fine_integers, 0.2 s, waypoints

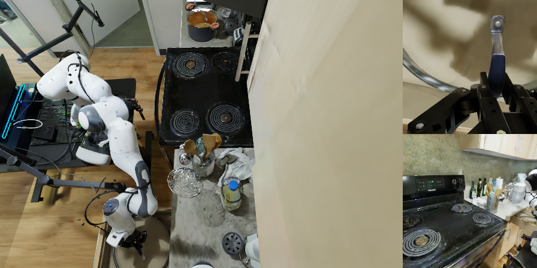R 242 -725 -98, 10 -44 -89, 97 25 -1, 20. Camera 572 -733 1117, 3 44 -90, 100 -9 -1
24206,-72455,-9757,16804,21773,-4108,1994

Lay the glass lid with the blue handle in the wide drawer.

23483,-72832,-10226,16859,21515,-4320,0
